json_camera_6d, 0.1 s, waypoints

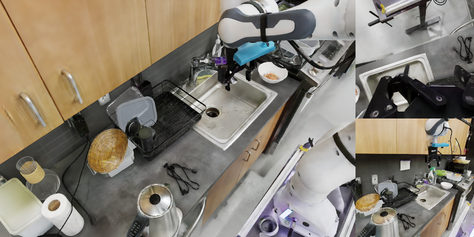R 224 -123 941, 19 75 63, -88 42 -23, 88. Camera 1052, 0 -65 -76
{"arm": {"position": [0.224, -0.123, 0.941], "rotation": [0.440, 0.512, -0.738, -0.877, 0.420, -0.231], "gripper": 0.088}}

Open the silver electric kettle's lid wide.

{"arm": {"position": [0.164, -0.057, 0.910], "rotation": [0.263, 0.642, -0.721, -0.954, 0.285, -0.094], "gripper": 0.088}}
